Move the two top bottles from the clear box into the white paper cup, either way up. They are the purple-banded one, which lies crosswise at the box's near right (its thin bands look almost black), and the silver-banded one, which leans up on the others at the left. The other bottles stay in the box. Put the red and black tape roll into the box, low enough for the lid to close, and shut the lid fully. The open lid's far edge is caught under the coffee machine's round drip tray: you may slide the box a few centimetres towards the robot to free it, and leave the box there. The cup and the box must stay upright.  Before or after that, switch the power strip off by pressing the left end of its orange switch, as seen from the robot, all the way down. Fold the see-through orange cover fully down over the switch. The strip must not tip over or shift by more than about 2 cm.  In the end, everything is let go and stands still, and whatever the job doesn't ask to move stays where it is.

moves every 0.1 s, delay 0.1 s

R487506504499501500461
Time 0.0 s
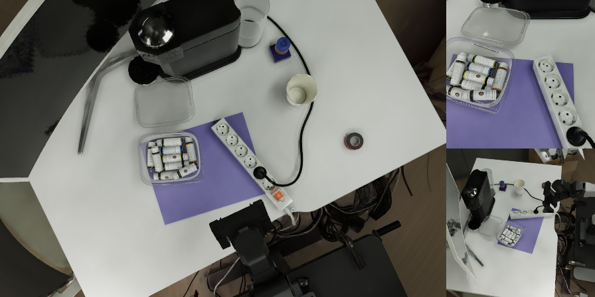C586 R505760229470568567591500541075

R475513508498503500461
R466523511495504499477
R467533510492506497500
R470535510492508497506
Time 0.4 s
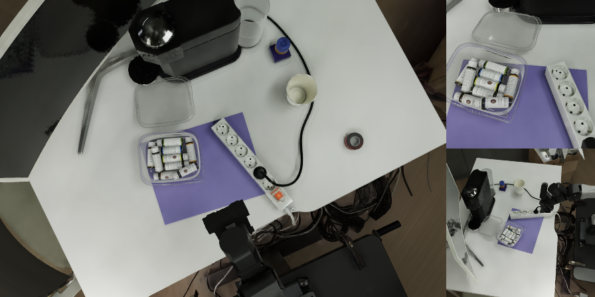C586 R496763231469569566591501542034

R479525509495508498500
R479523509495508498500
R476525510495507497500
R469531510494507497500
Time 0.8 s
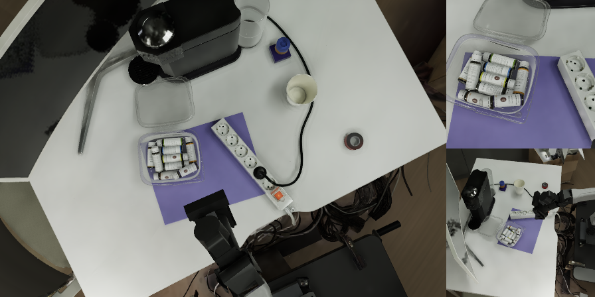C586 R487771234473573563592502538034

R477529506494506497500
R478529506494506497500
R476528508495506497500
R472531508494506496500
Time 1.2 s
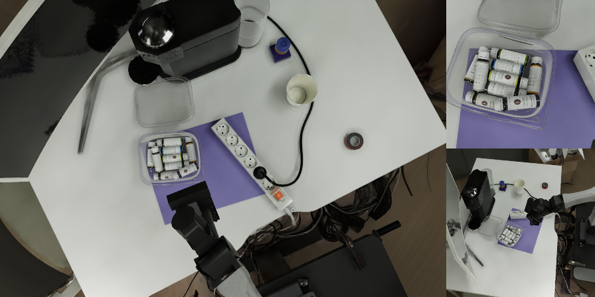C586 R478778236476577559594503535034

R478529505494505496500
R483527504495505496500
R486523504496505497500
R486522504496505497500
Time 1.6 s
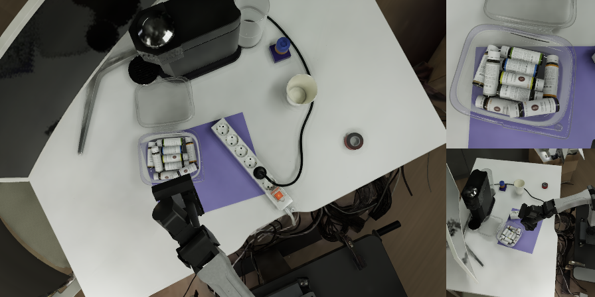C586 R470784238478580556595503532034

R488522502496504496500
R491521501496504496500
R493519501496503496500
R494518501497503497500
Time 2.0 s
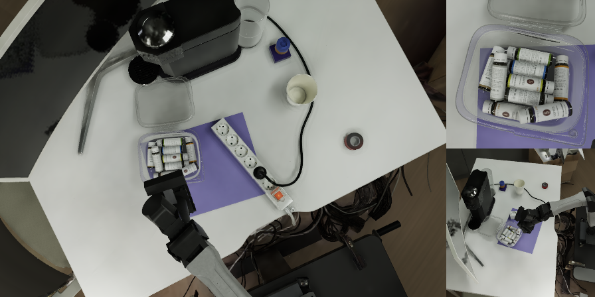C586 R466787239480581555595503530034

R495518501497503497500
R495519500497502496500
R494519500497502496500
R497518499497502496500
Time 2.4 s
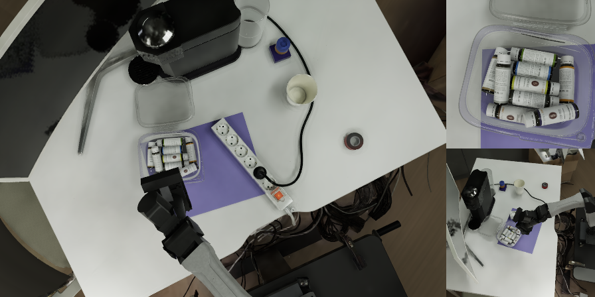C586 R463789240481582554596503529034

R499516498497502496500
R501514498497502496500
R501513499498501496500
R502514498498501497500
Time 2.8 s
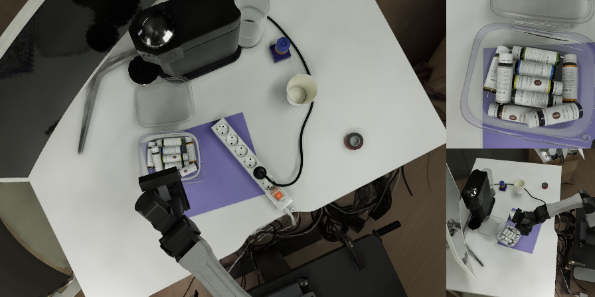C586 R462790241481582554596503528034

R502515498498501496500
R502513498498501497500
R502510498
R502504499
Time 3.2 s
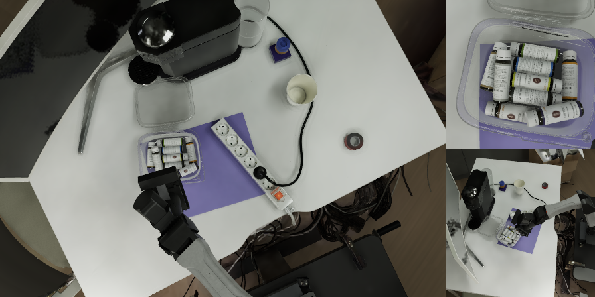C586 R462792240484583553596502527034

R502502499
R502502499
R501502498
R501502498
R501502498
R501501499
R501502498
R501501499
R501501499
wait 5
R496505512500499501500
R491510524499499503500
R484515535499499504500
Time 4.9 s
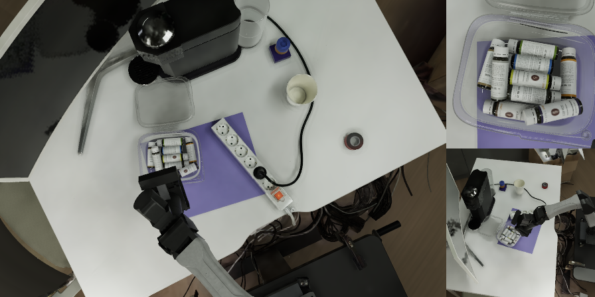C586 R462794241485584552596501527034

R479513543500499506500
R479508543501499507500
R477506543501498508500
R476507542501498507500
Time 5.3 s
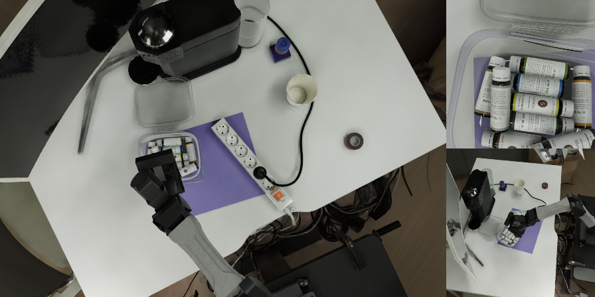C586 R457803253483585550597504526034

R479509539500498506500
R481513536499498506500
R483514533500498506500
R486510528500498505500
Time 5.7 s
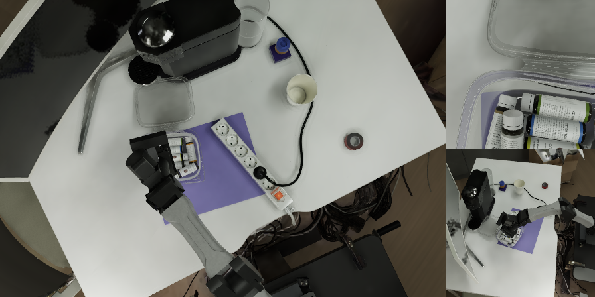C586 R452808263481585550597507525034

R489510522501498504500
R490508520502498505500
R491506518502498504500
R493506516502498504500
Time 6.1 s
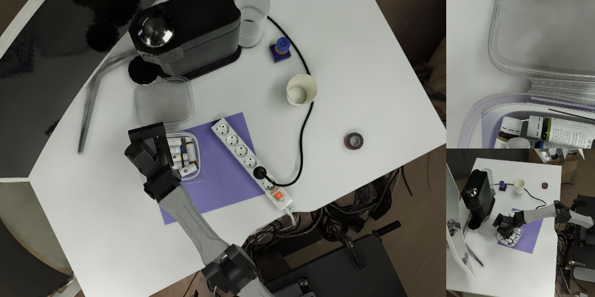C586 R449813268479585549596509525034

R495505514502498503500
R496504513502498503500
R496504513501498503500
R496503513502499503500
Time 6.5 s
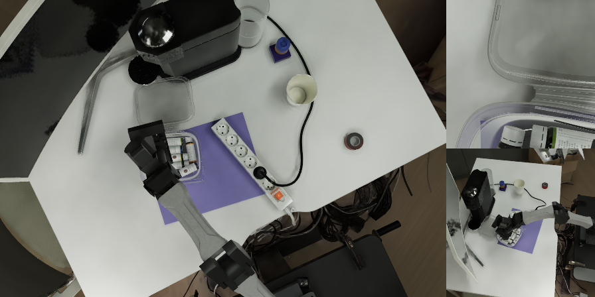C586 R448817269479584549596509526034

R496500509502499503500
R495498506502500502500
R496498505
R497498504
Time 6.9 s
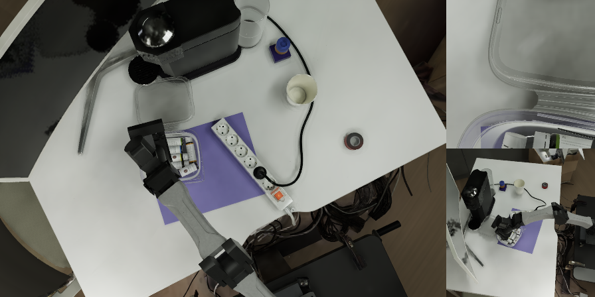C586 R447818270478584550596510526034

R498498505
R498498505
R498498506
R498498506
R498498505
R498498503
R498499502
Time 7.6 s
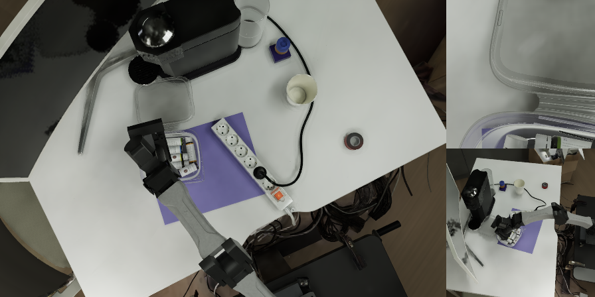C586 R447818271478584550596510526034

R498499502
R498499501
hold
hold
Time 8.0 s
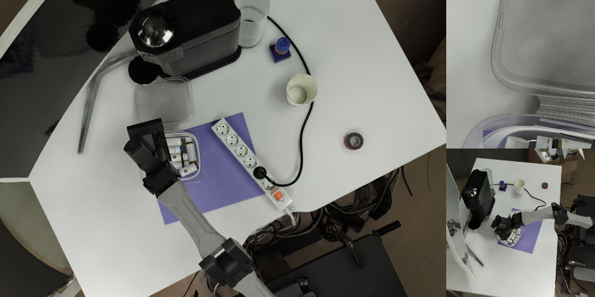C586 R447817271478583551596510526034

hold
R500500500500500500466
R500500500500500500466
R500500500500500500481
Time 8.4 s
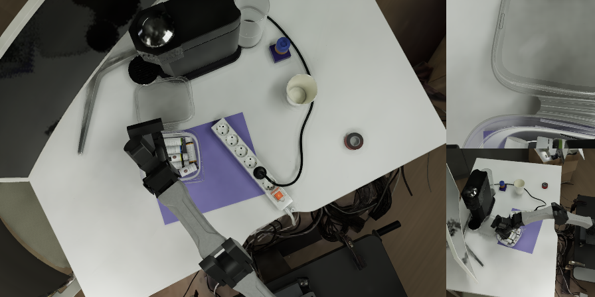C586 R447817271477583551596510526019

R500500500500500500483
R500495501500500501483
R499490502501500501483
R500486501
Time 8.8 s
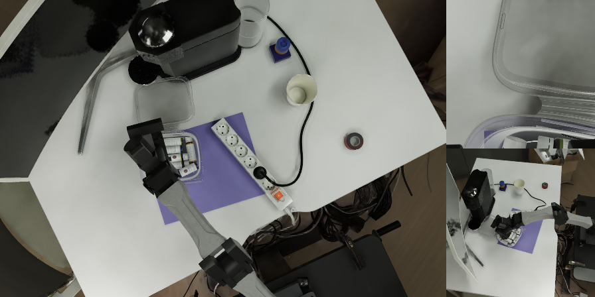C586 R446817271477583551596511526018

R502484499502500501490
R502471499503500503490
R501456500505500504490
R500438501508500506490
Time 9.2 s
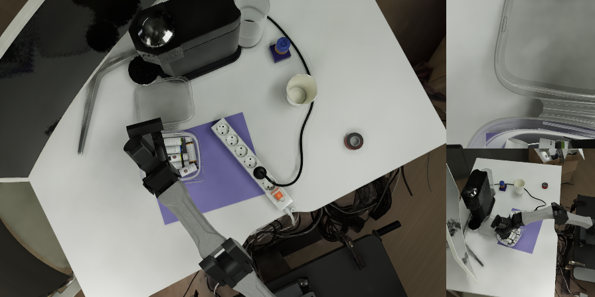C586 R446817271477583551596511526018

R498422503510500508490
R506415508512501509490
R515416511513501508490
R531435510510503505490
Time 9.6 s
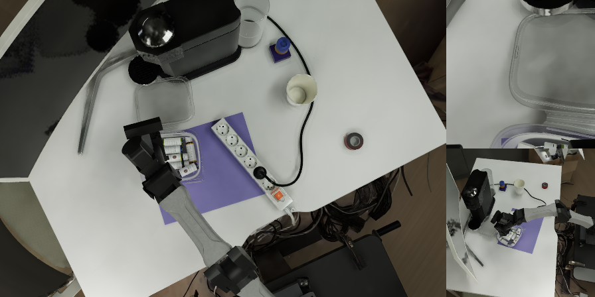C586 R446799274471576559595516527018

R544455509507504501490
R551471506505504499490
R537480502503502498490
R536481499502501498490
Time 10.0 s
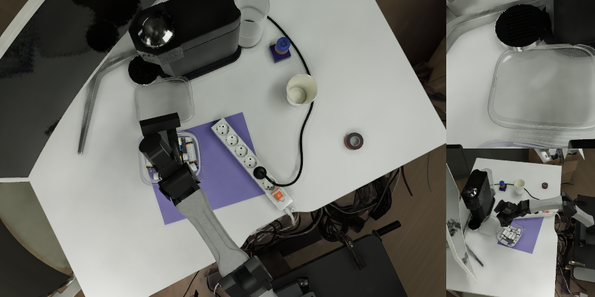C586 R457792278473572564596515523018

R537477499503501499490
R542474498504501500490
R547471502506503500490
R550471504506503500490
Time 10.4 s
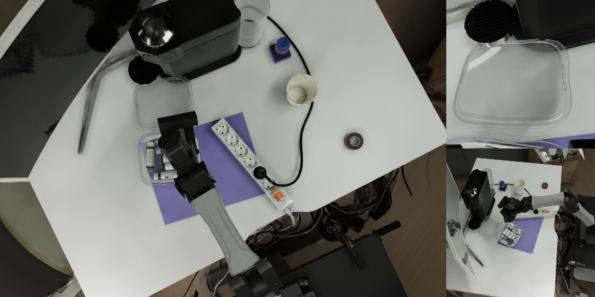C586 R469793279477573564597513520018

R549474503505503499490
R535477499504501499490
R533479498504501498490
R536479498504501498490
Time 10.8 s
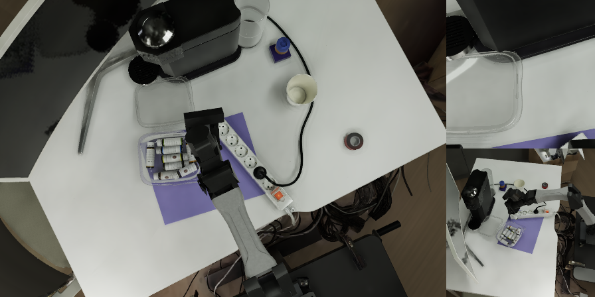C586 R483791282481572567598512515018

R541478499505502498490
R536476499505502499490
R538476500505503499490
R538477499505502499490
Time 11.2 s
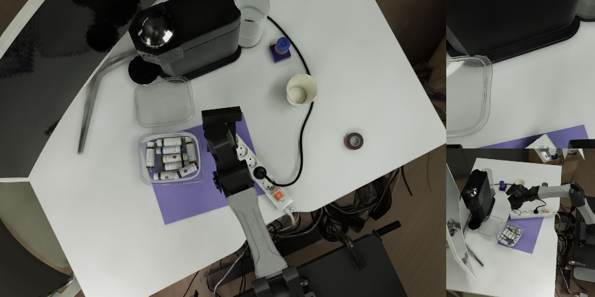C586 R495791284485571569599509512018

R542478499505502498490
R534479498504501498490
R535479498504502498490
R536479498505502498490
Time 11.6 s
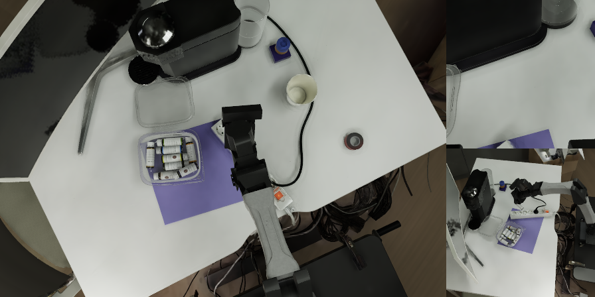C586 R507790286489570570599507507018

R540478499505502498490
R534479498504502498490
R535478499505502498490
R536478499505502498490
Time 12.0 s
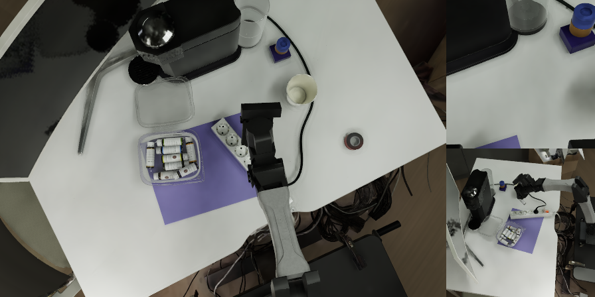C586 R519789288494569572600506503018

R540477500505502498490
R532477498505502498490
R532476500505502498490
R533475501506502498490
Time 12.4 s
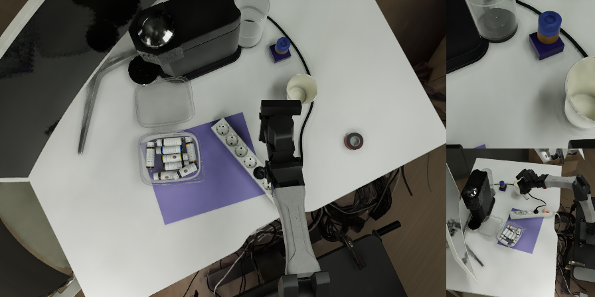C586 R531789290498568573600504499018

R534474503506502497490
R530474503506502497490
R528474503506502497490
R523473504506501498490
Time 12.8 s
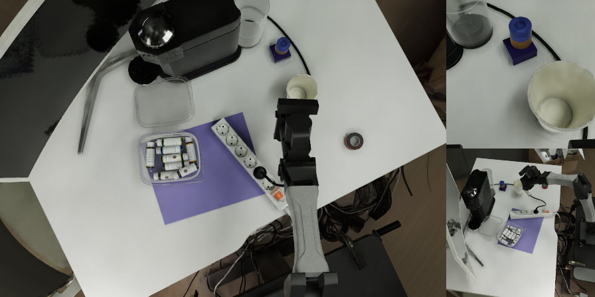C586 R542788291503568574600502495018

R520473505506500498490
R519475505506500498490
R515479503505500498490
R512482502504500499490
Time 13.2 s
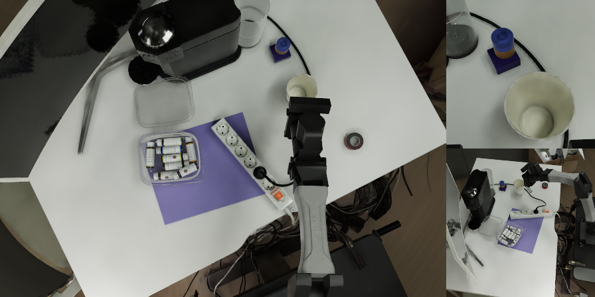C586 R547786292504566575600501493018

R510483502504500499490
R510483502504500499490
R511485502503500499490
R511485502503500498490
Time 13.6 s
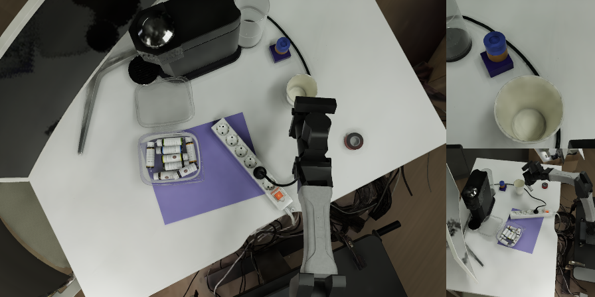C586 R551785292505565576600501492018

R508486502503500498490
R505490500
R503491500
R503491500
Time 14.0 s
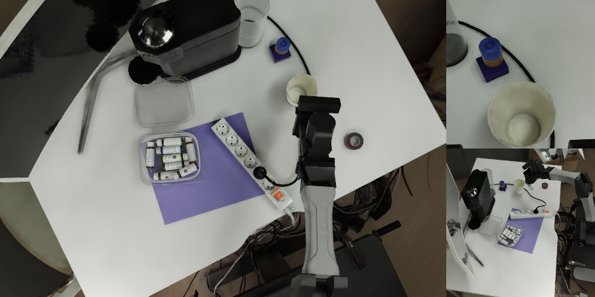C586 R552783293506564577600500492018

R503491500
R502491500
R502492499
R501493499
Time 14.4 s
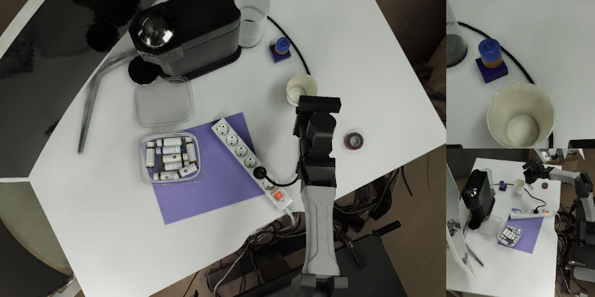C586 R552783293506564577600500493018

R500493499
R500494499
R500494499
R500494499
R500494499
R500494499
R500494499
R500495499
R500497500
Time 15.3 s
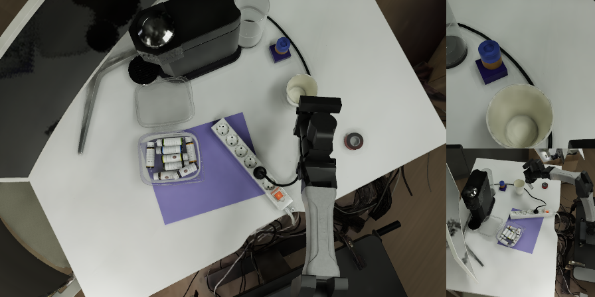C586 R553782293506563577600499493018

hold
R500502500
R500502500
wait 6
R502501511504500500490
R503500521509500500490
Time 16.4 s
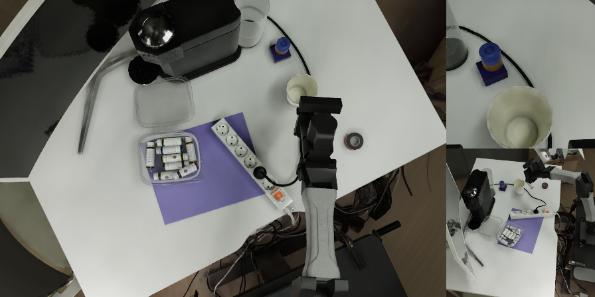C586 R553781293506562578600499493018

R504500533513500499490
R505510538513500500490
R504521531508500500490
R504532532506500500490
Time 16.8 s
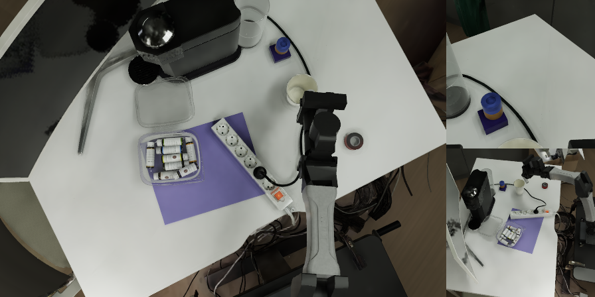C586 R554773304508544590600499492018

R504534536508500500490
R502530528506500500490
R501545513499499501490
R500554505495499501490
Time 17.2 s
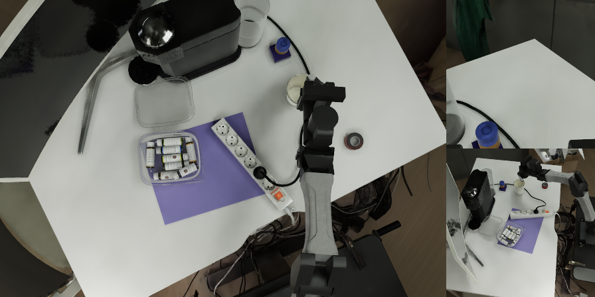C586 R556776314508532594600499492018

R500558502494499501490
R499570499492500501490
R499576497491499501490
R498569495490499501490
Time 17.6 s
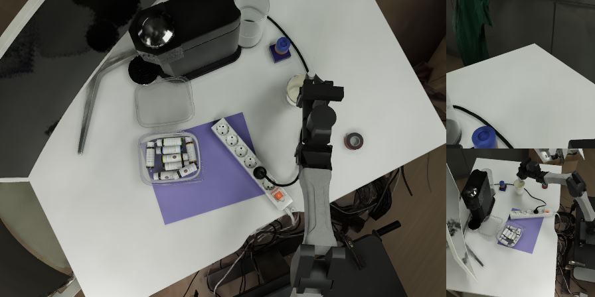C586 R556781316508529595600499491018

R498564494491499501490
R498556494493499501490
R498550494493499501490
R498553493492499501490
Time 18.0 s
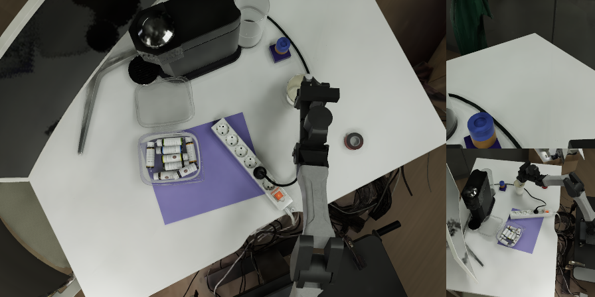C586 R556789317508530595600499491018

R498554493492499501490
R498554493492499501490
R499544496493499501490
R499532499495499501490
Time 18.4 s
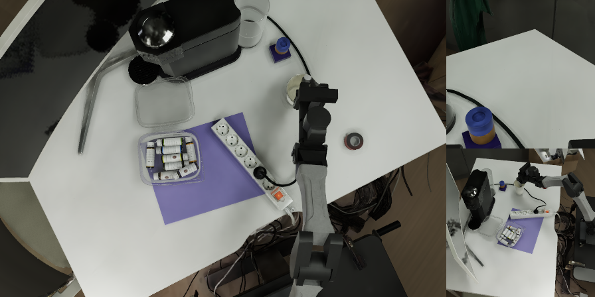C586 R556792317508531595600499491018

R499528499496499501490
R499527499496499501490
R499527499496499501490
R499527499496499501490
R498527499496500501490
R498527499496500501490
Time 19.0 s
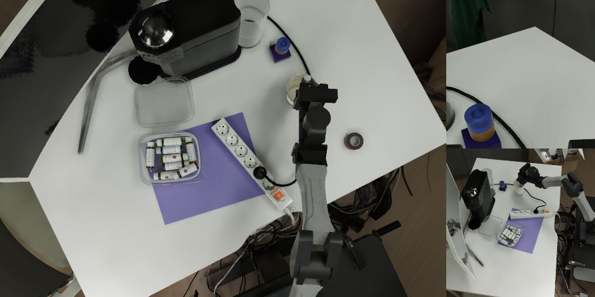C586 R556794317508531595600499492018

R499525499496500501490
R499517499
R499507499
hold
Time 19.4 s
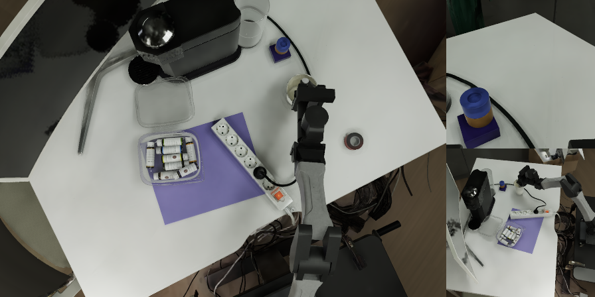C586 R556800316508535593600499492018

R499498500
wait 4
R499499500500499500515
R499499500500499500515
R500498500500500499514
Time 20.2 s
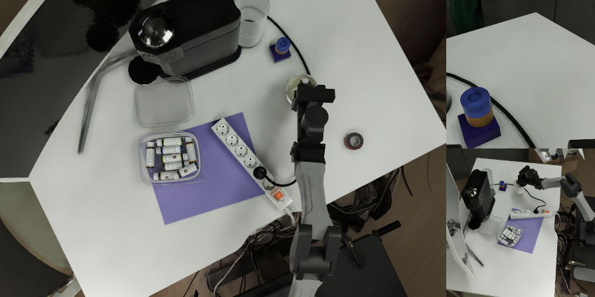C586 R556800316508535593600500492026

R500497500
R501484500503500499500
R500471501505500499500
R500457500507500499500
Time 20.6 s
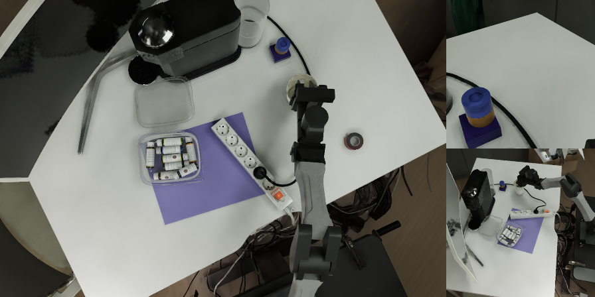C586 R556800317507534594600500492031

R499442499510500498500
R487439493508493496500
R475445485505487493500
R476463485502487493500
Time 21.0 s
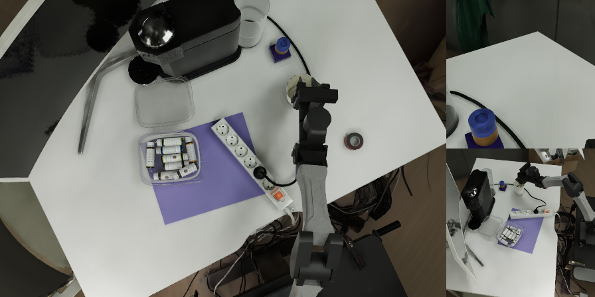C586 R555787316505528596600499496031

R471484481497483491500
R466499476493480490500
R463504472491477488500
R462499472493476487500
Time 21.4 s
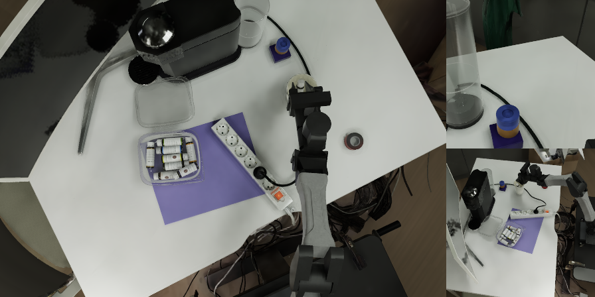C586 R548786311493534594599493510031

R461492473495475487500
R462489473496475487500
R462483476498475487500
R463479479500475487500
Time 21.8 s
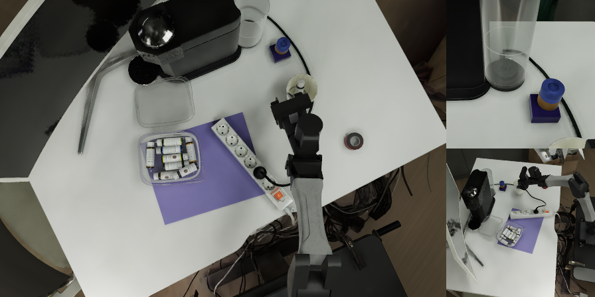C586 R537789303476546586593486534031

R464482479500474487500
R464482479500474488500
R465484481500474488500
R465484482500474488500
